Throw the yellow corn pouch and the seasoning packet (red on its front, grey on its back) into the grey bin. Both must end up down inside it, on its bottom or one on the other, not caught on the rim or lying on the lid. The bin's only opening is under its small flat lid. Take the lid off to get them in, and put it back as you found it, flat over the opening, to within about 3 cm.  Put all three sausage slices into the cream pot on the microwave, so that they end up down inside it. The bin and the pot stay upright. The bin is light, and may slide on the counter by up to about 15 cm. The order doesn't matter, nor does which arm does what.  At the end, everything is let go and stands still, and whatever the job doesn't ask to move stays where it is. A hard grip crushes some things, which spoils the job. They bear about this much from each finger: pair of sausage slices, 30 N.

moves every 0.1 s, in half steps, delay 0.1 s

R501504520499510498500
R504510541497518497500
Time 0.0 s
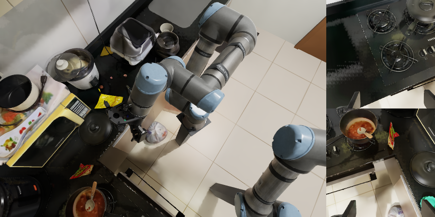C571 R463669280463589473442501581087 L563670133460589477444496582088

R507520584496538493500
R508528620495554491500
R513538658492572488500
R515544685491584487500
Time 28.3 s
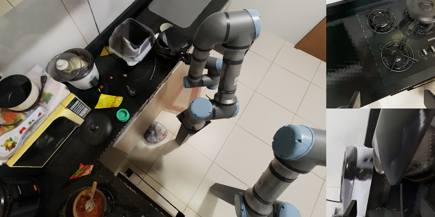C571 R515737421420538545544590503087 L563670133460589477444496582088

R405458421528420441500
R404458419528418441500
R405458421527418440500
R405458421529418438500
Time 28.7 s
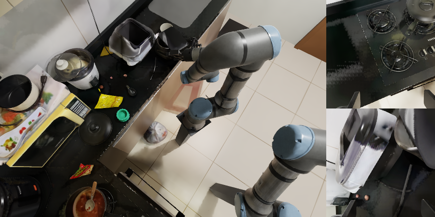C571 R505733414419552526558577526087 L563670133460589477444496582088

R407458419529418438500
R394466412529418438500
R382474404527418440500
R363492391527422442500
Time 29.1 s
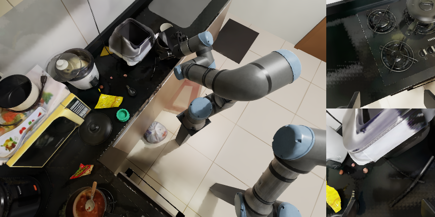C571 R493728405429570507562557555087 L563670133460589477444496582088

R347508381527426445500
R336522375525432449500
R331530371525436452500
R327536370523438453500
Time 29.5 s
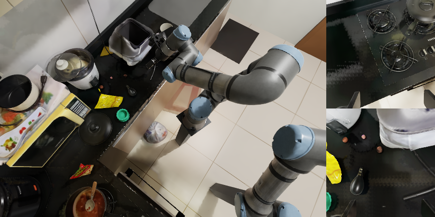C571 R475728391447585496551536578087 L563670133460589477444496582088

R325540371522440455500
R324542370522440455500
R322544371522440455500
R322544371522440455500
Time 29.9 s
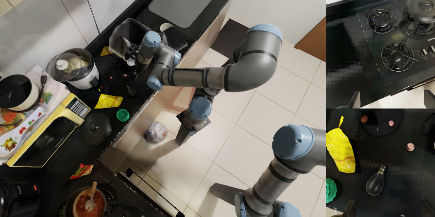C571 R454733376465594492535521591087 L563670133460589477444496582088

R321544369522440455500
R330542374522444458500
R339542381518446460500
R366536399517454467500
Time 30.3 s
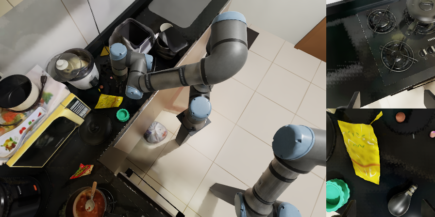C571 R433738361485599495514508599087 L563670133460589477444496582088

R388530417513462473500
R425522443510474481500
R453514467505484488500
R474508483503492492500
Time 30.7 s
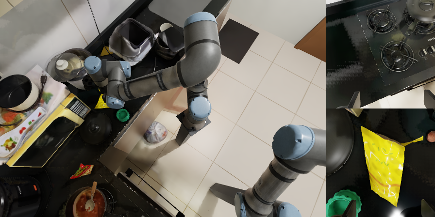C571 R418741350498600499497501600087 L563670133460589477444496582088

R488504492502496496500
R495504497
hold
hold
